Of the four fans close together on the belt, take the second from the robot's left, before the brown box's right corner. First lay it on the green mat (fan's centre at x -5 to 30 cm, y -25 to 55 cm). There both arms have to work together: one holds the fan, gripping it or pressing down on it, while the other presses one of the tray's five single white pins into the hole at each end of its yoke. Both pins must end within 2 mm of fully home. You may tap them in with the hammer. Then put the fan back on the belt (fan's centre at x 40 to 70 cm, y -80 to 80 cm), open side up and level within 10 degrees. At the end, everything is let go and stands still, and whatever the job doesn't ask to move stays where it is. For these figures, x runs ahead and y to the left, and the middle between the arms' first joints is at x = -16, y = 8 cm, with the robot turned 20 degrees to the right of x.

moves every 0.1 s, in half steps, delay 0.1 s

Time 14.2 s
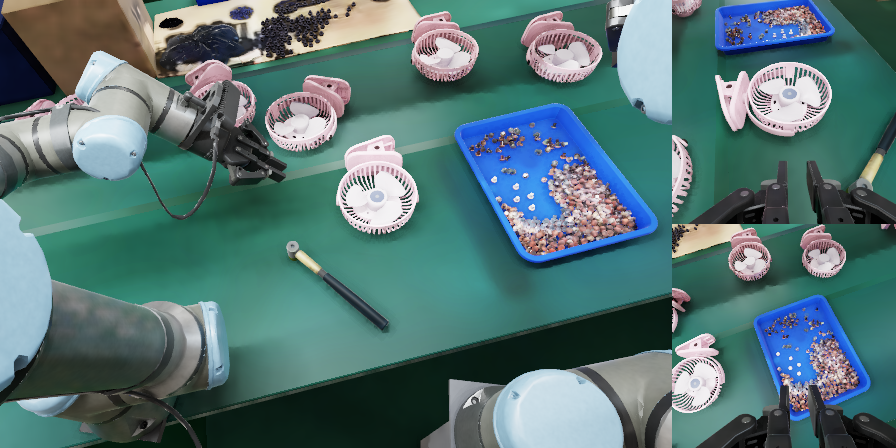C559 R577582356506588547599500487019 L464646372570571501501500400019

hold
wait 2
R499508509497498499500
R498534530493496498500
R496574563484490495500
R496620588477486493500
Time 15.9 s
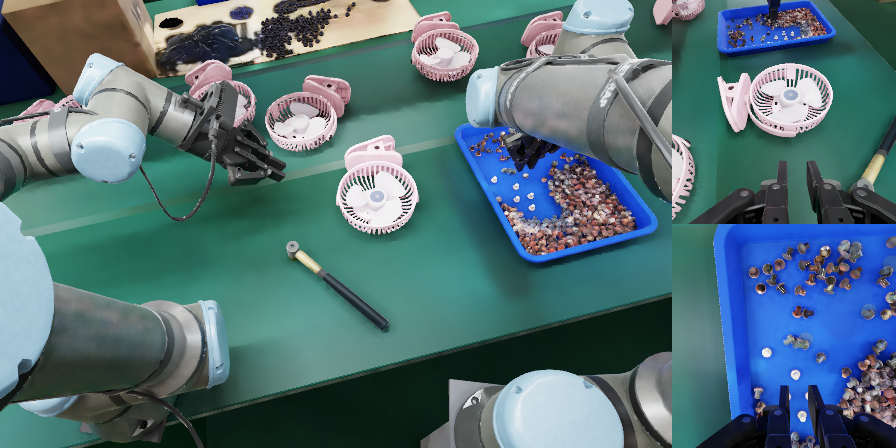C559 R581670384500600501598500521019 L464646372571571501501500400019

R501512497
hold
hold
hold
R500520500
R501556497
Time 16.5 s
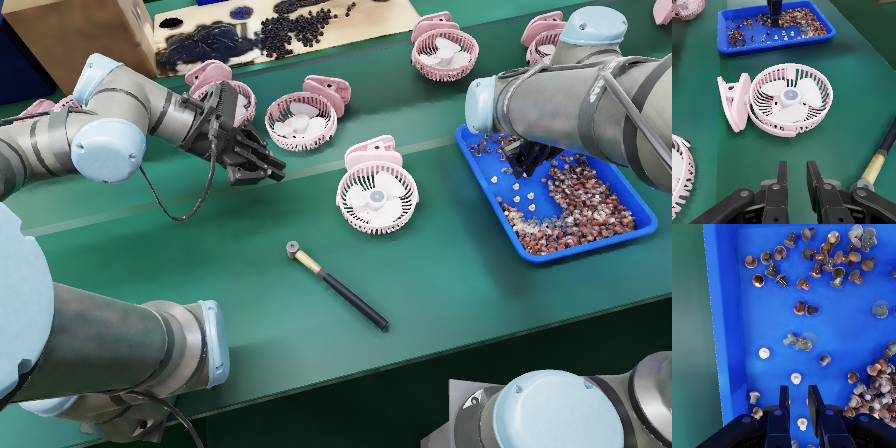C559 R582671383500600500598500522019 L464646372571571501501500400019

R501572496
R501548496
R502514499
hold
hold
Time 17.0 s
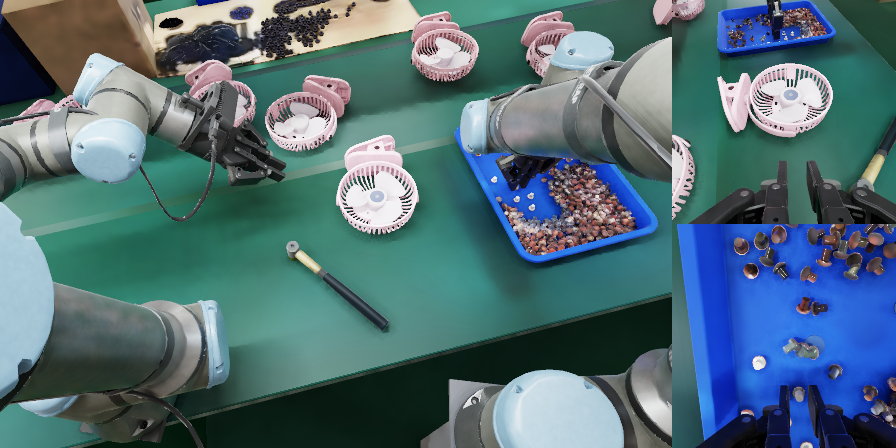C559 R582680383500600500598500522019 L464646372571571501501500400019

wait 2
R500500500500500500480
R500500500500502500480
R500500500500502500481
R500500500500500500495
R500500500500500500495
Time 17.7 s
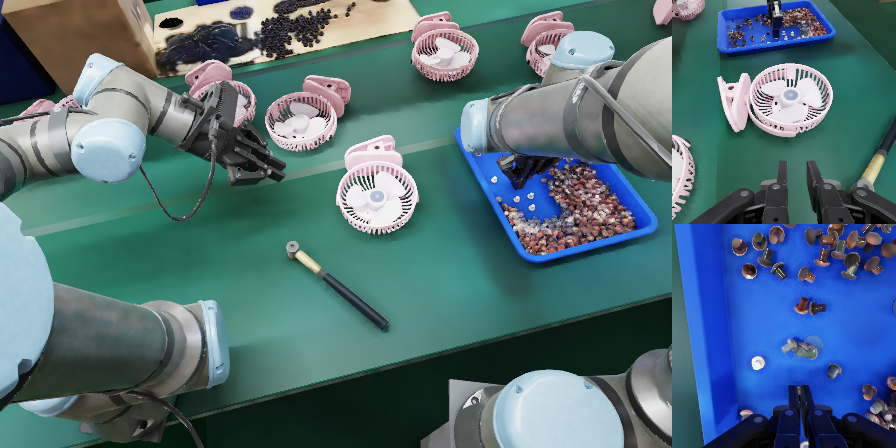C559 R582680383500600500598500521005 L464646372571571501501500400019

R500500500500500500495
hold
hold
R494484502
R482444508
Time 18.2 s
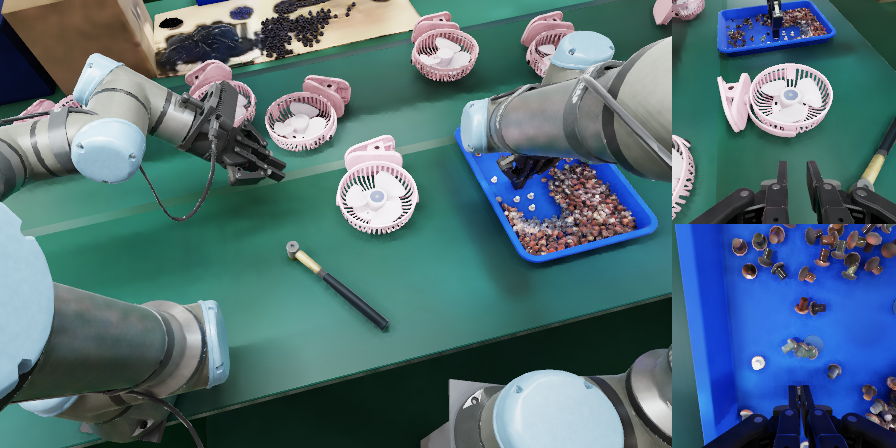C559 R582680383500600500598500521005 L464646372571571501501500400019

R464388512
R450344509
R448328497
R455344486
R469392483
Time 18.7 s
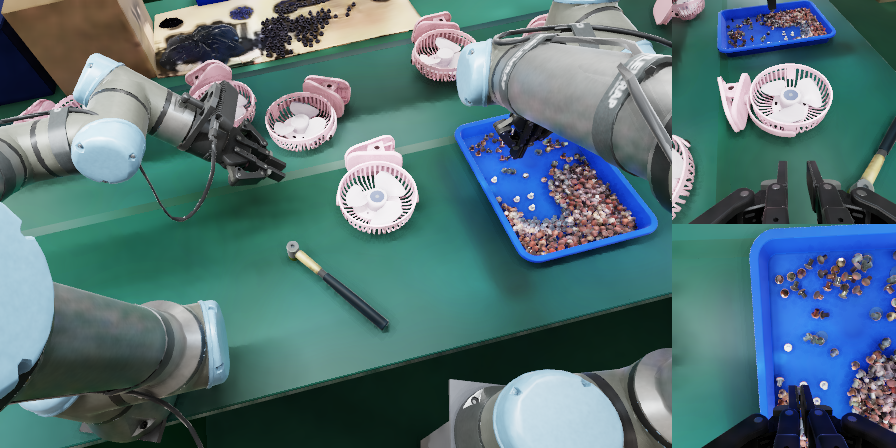C559 R572649383500600500598500521005 L464646372571571501501500400019

R483450489
R495486498
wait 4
R494502502
R480508511502502506495
R460518524506506511495
